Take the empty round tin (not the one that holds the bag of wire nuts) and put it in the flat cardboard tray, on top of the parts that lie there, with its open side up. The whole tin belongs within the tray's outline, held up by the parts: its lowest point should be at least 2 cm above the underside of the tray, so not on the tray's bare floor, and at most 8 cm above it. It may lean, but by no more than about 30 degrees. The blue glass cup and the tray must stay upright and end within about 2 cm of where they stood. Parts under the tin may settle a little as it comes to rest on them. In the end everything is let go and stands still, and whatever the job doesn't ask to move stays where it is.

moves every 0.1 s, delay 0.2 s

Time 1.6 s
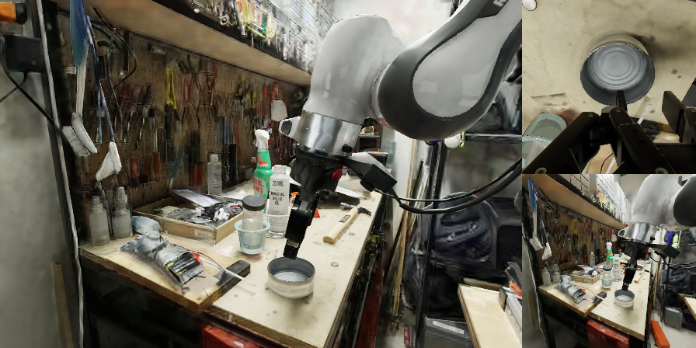C512 R516560350476597508470500405039e621428321

R495500498
R496498498
R496498498
R496498498
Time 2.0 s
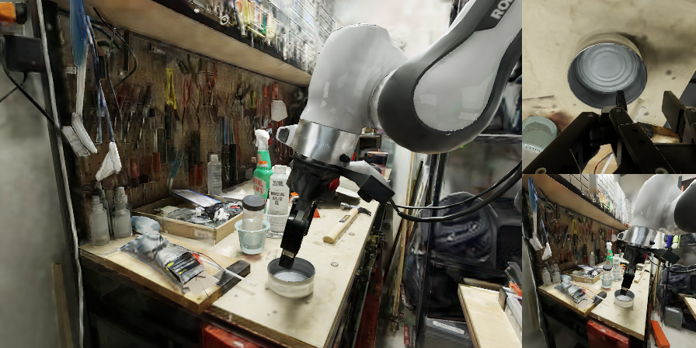C512 R515561349475597507470500405039e618428322

R496498498
R497499499
hold
hold
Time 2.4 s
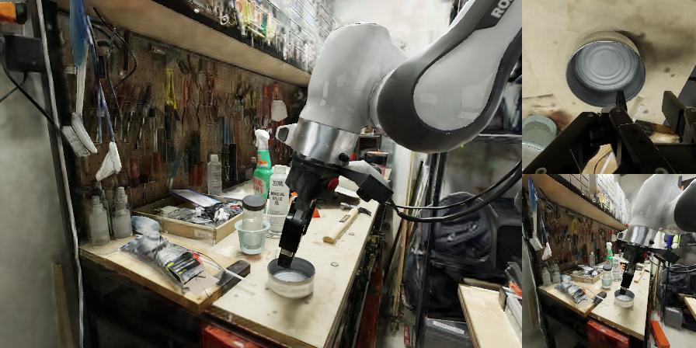C512 R514561349474596507469499405039e618428322

hold
hold
R502506498
R503512497
R503524496
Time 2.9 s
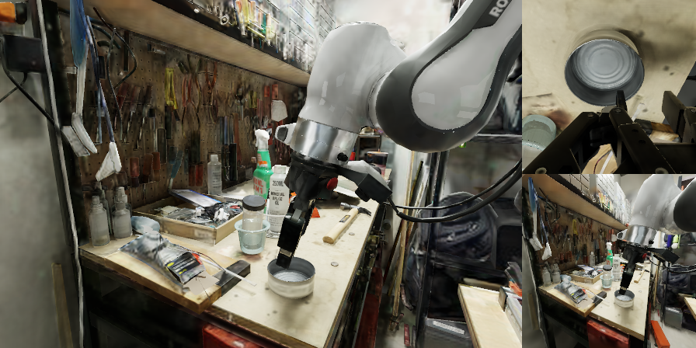C512 R514561349475596507469499405039e617429322

R504534497
R505536499
R505533502
R504525504
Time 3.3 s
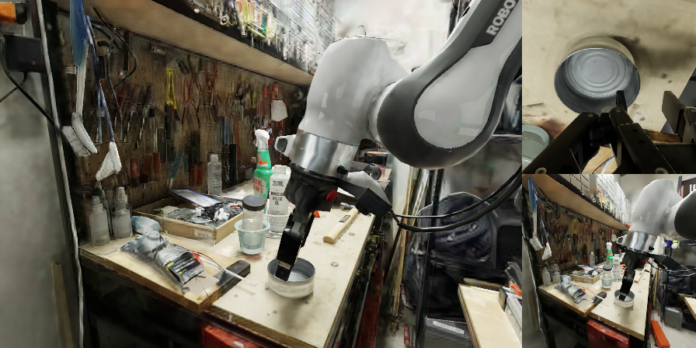C512 R514568347474596506468498405039e612429324

R504518504
R503510504502499500460
R502504504502499500460
R502501504502499500462
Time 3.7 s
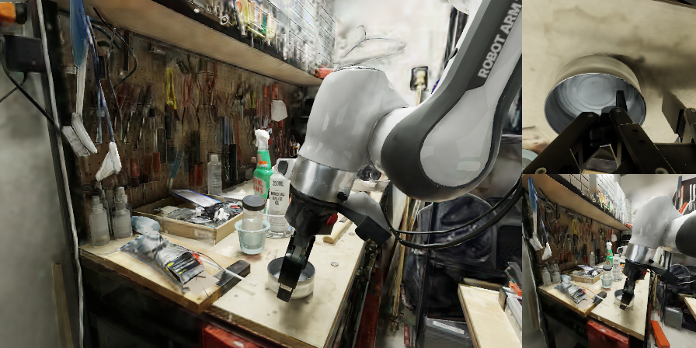C512 R515575347475597506468498405037e606431327

R501499504501499500472
R501499504501499500481
R501499504501499500490
R502499504501499500495
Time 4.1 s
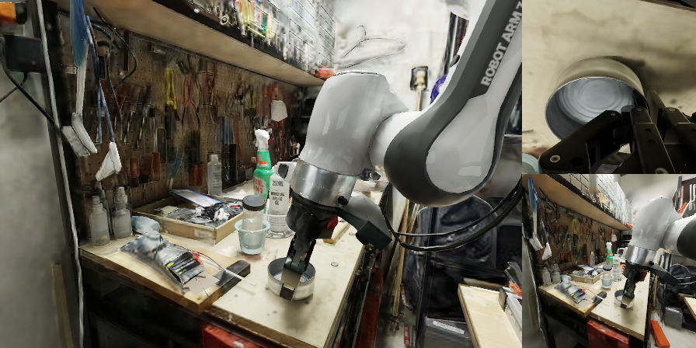C512 R515575347475597507468498405004e605431327

R502500503501499500495
R502500502
hold
R501500499
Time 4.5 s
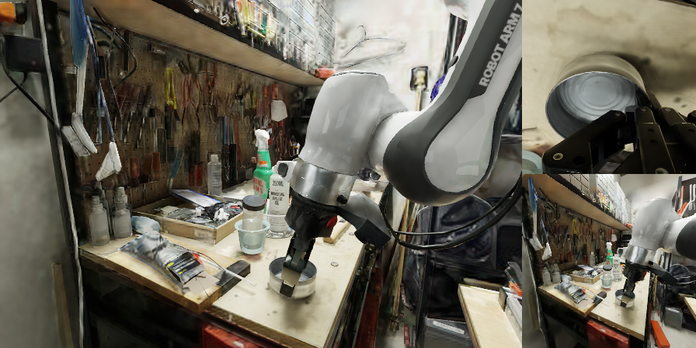C512 R515575348475597508469499405004e605431328

R501500498
R501500499
R504488498
R507476498
R509458498
R512444498
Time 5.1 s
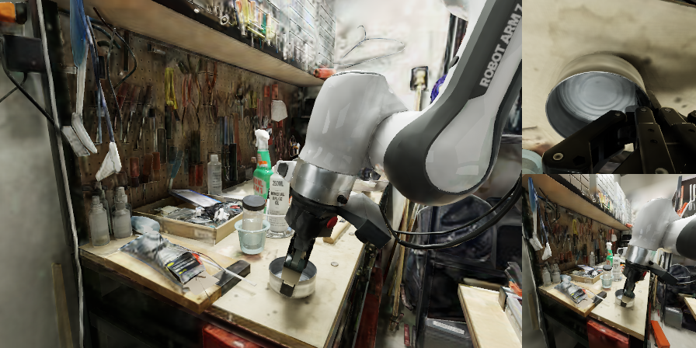C512 R514574348474596507468499405004e608431326

R508450498
R505462496
R502478497
R500489497
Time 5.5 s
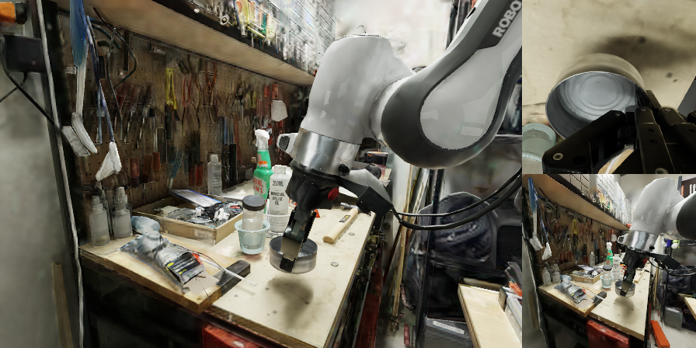C512 R514561348474596509467500406004e616429322

R498494498498498498496
R495493498498498498496
R494493498498498498496
R495494498498498498496
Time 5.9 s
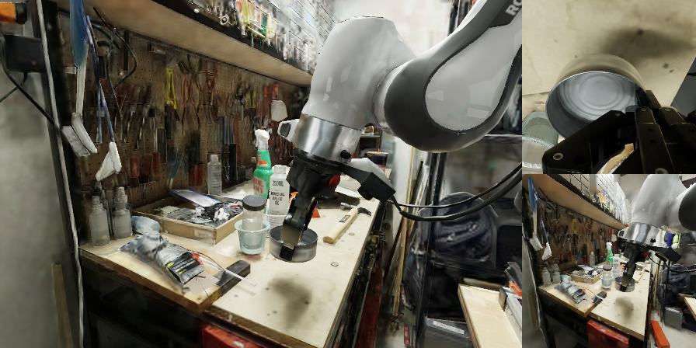C512 R514559349473596510467500406004e620428320

R497496498498498498496
R498497497498498498496
R499498497498498498496
R499498497
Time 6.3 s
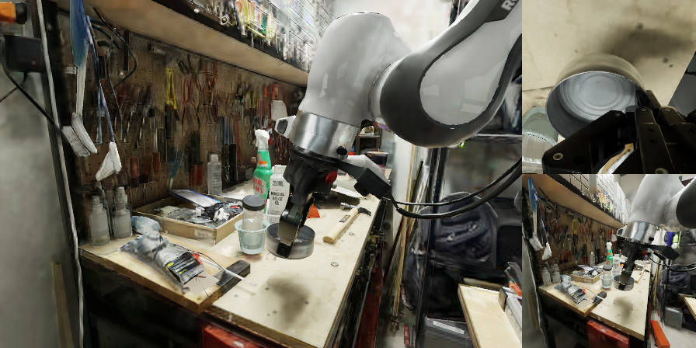C512 R513558349474596509467500406004e620428320

R499498498
hold
hold
hold
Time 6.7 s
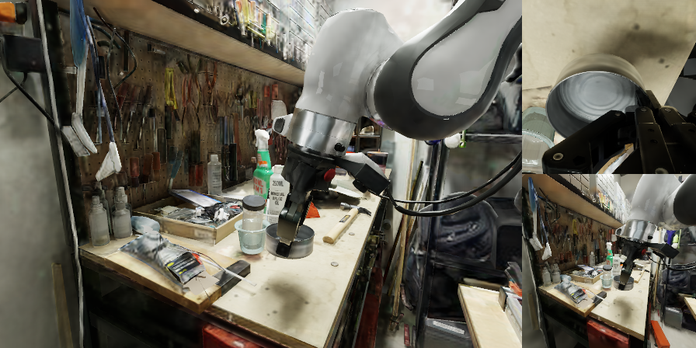C512 R513557348475596508469499405004e620428321

hold
R492500499500501500496
R483498497500502500496
R460495495500504500496
R439492493500505500496
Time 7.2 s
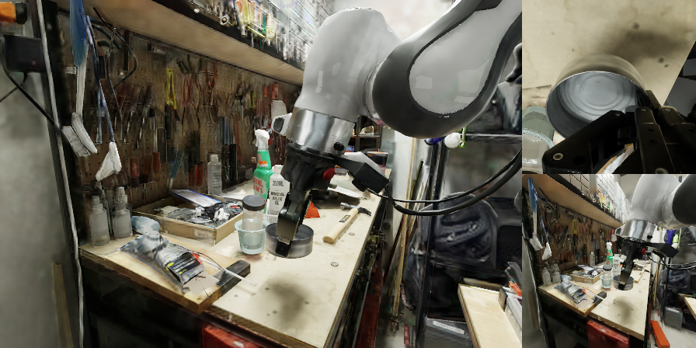C512 R512557348475596507469499405004e618428321

R421489500501504500496
R410488509501504500496
R412490531500505499496
R416492548500506499496
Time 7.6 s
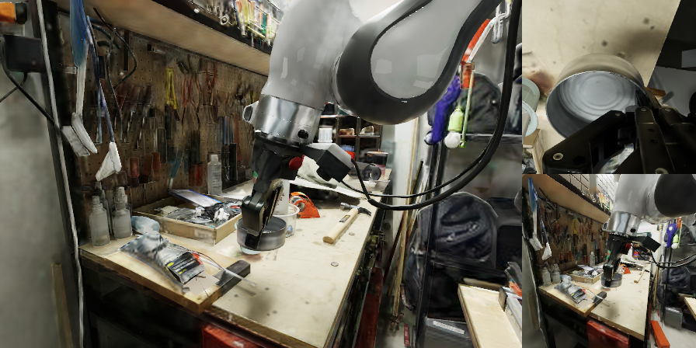C512 R494551347474596508467499405004e609430324

R428498568500508499496
R439502581501509499496
R451508588501510499496
R459511591502510499496
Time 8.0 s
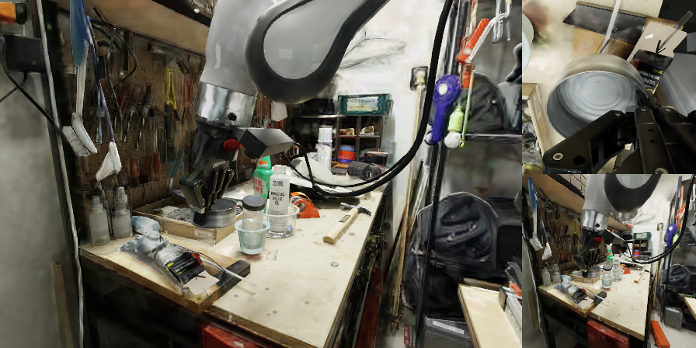C512 R474547362475596509461498408004e595436332

R465516591502509499496
R468519590501509499496
R470523587501508500496
R471526584501507500496
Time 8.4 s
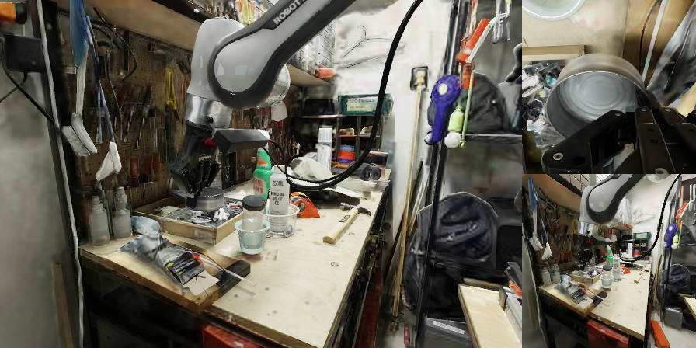C512 R466550389477597512452499413004e584445342

R472528571500505500496
R473528560500504500496
R476523543
R479518531
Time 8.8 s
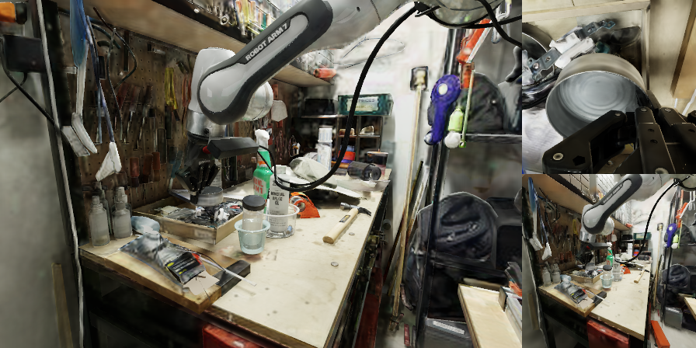C512 R461556412478597514446500416004e576455351

R485512518
R489507510
R493504506
R496503504
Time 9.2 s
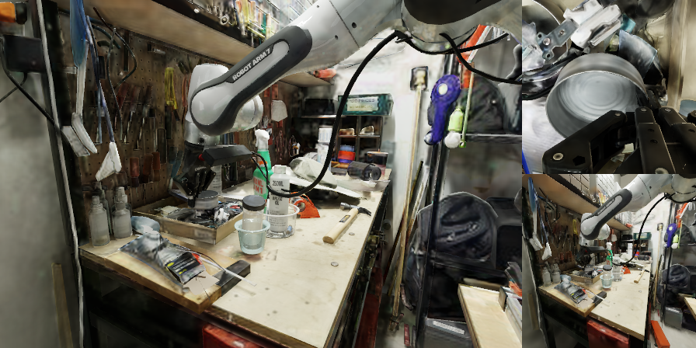C512 R457560419478597515446500416004e571462355

R497503503
R498504503
R498504502
R499503502
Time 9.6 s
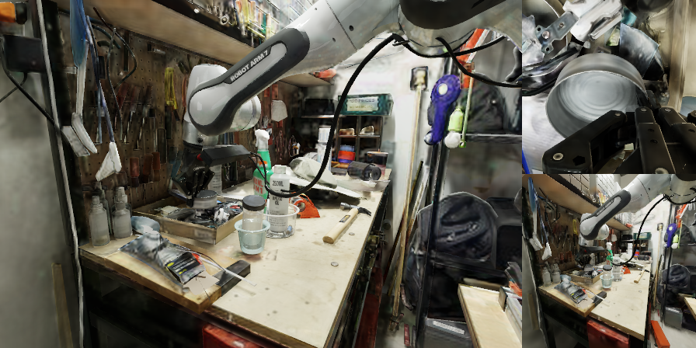C512 R457560419478596515446500416004e571463356

R499502501
hold
hold
hold
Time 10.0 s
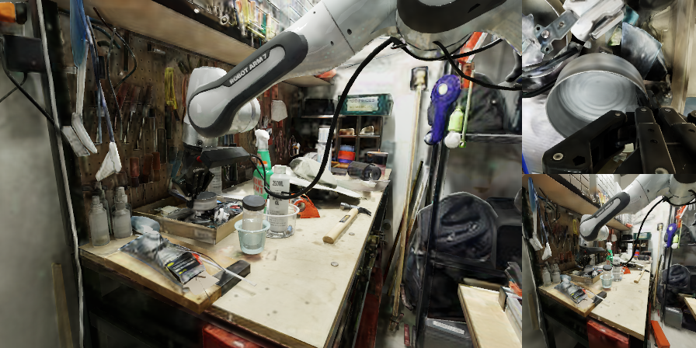C512 R456561420478597514445500416004e570464356

hold
hold
hold
hold
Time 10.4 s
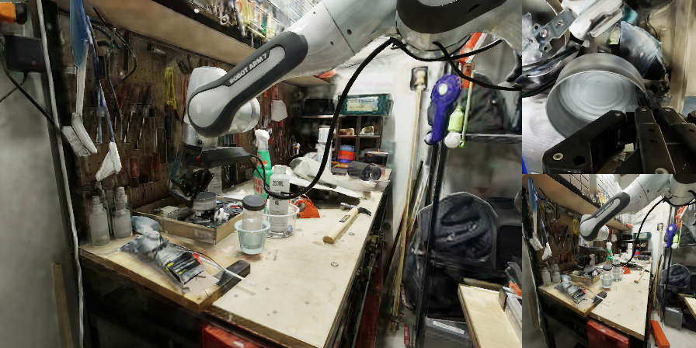C512 R456561419478596514445500416004e570464356

R499501499
R497503498
R497503498
R495505497
R493506497
R494505498
R493506498
R493507498
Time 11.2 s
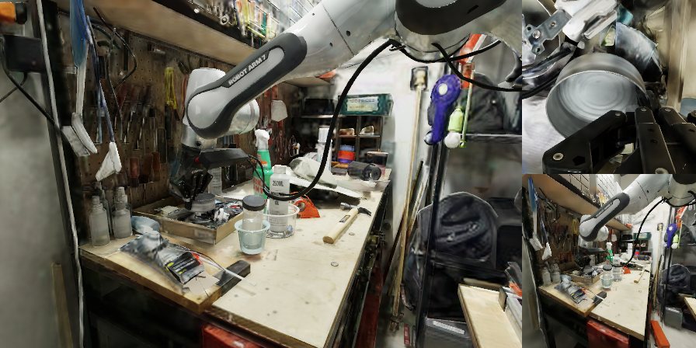C512 R455562418478597513446499416004e570465357

R492508498
R493507499
R494507499
R496508500
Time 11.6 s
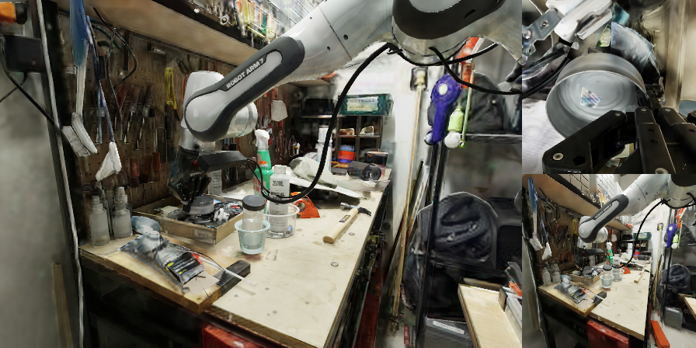C512 R454564418478597513446499416004e569466357

R496508501
R496509501
R496510501
R496510501
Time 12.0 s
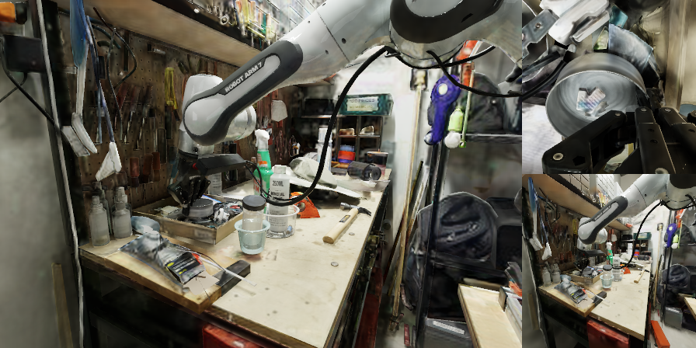C512 R454566418478597512446499416004e568467357

R500500500500500500496
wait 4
R500501500500500500522
R500501500500500500522
R500501500500500500521
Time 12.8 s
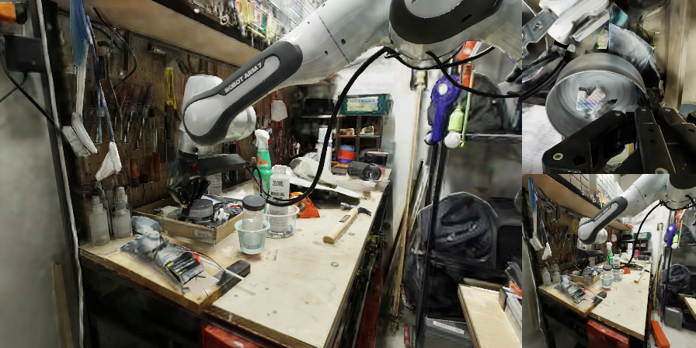C512 R454566418478597512446499416005e568467357

R500501500500500500512
hold
hold
hold
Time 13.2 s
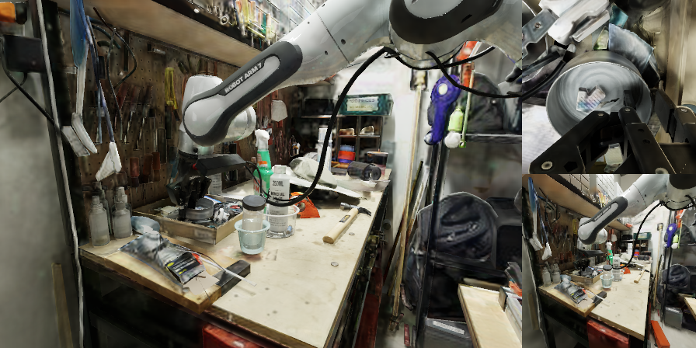C512 R454566418478597512446499416026e568467357

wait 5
R500493500
R500486500
R501472499
R504460498
R509451495500500499522
R513445492500500499522
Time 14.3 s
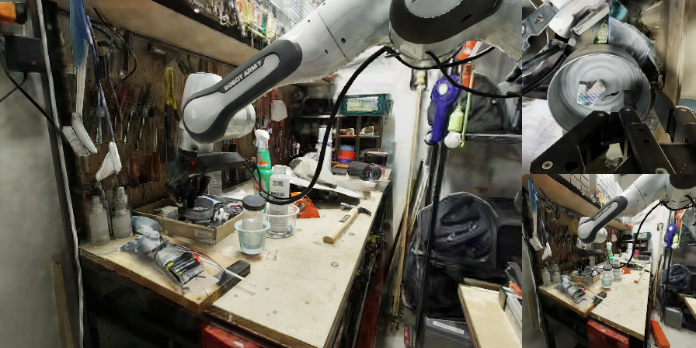C512 R453562418477597513446499416026e569466357

R514452491499499499533
R515460490499499498525
R514476492499499498516
R512489493499499498508
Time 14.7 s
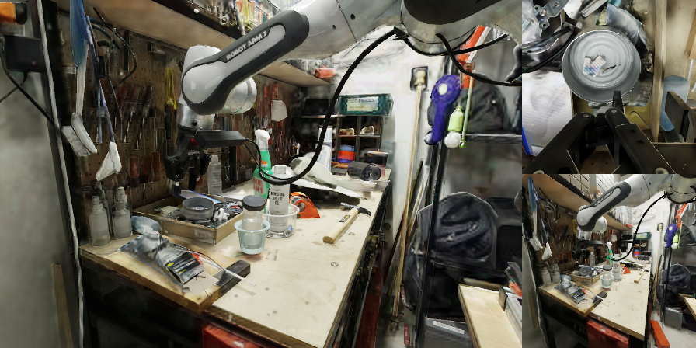C512 R454547418477596513446498416054e572461355

R511497495
R510501495
R510500495
R509499496
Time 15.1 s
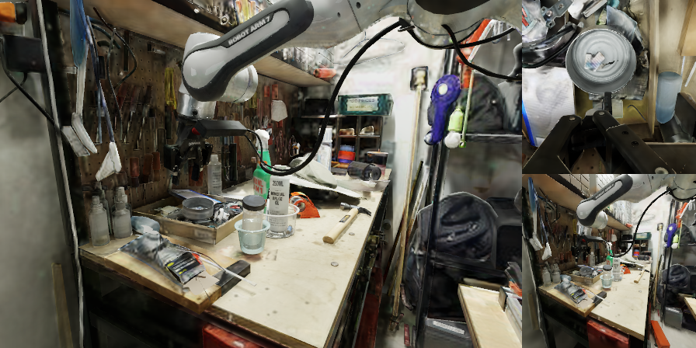C512 R455544417478597513445498416062e573459354

R508497496
R506496497
R504497498
R502498499
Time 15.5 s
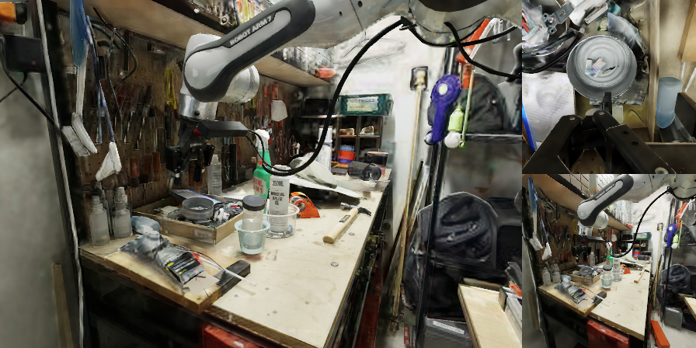C512 R456545416478597512446498416062e574458354

hold
hold
R499502501
R498501501
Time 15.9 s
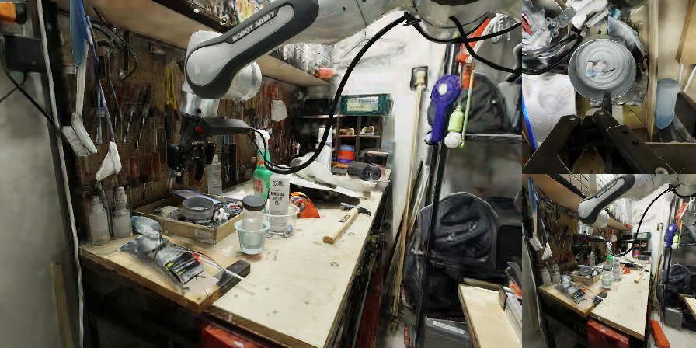C512 R457544416478597512446499416062e575457353

R498501501
R498501501
R498501501
R498501501
R498501501
R498501501
R498501501
R498501501
R498501501
R498501501
R498500501
R498500501
R498499501
R498499501
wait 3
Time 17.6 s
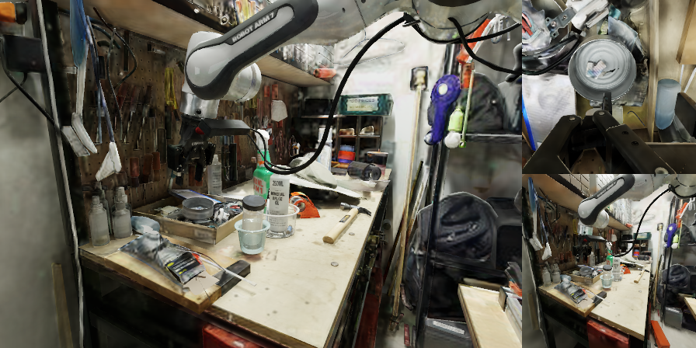C512 R457544416478597512446498416062e574457353

hold
hold
hold
hold
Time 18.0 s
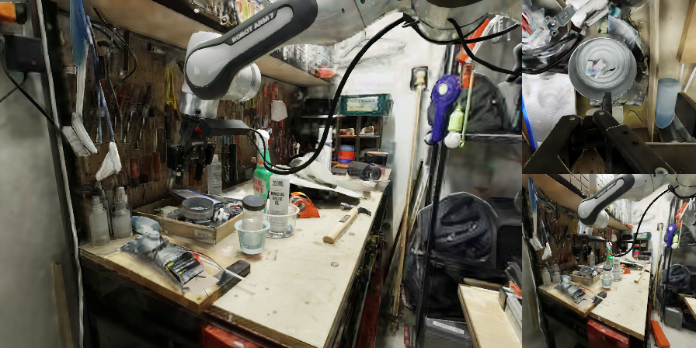C512 R457544416478597512446498416062e574458354

hold
hold
hold
hold
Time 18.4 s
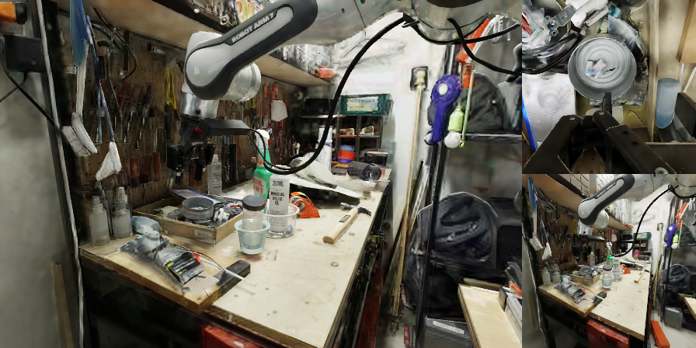C512 R457544416478597512446498416062e574458354

hold
hold
hold
hold
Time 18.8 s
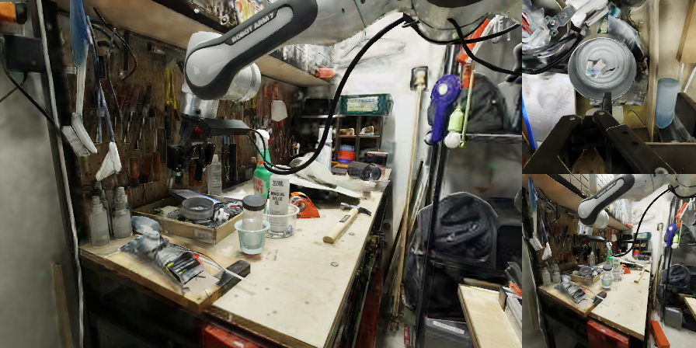C512 R457544416478597512446498416062e574458354

done
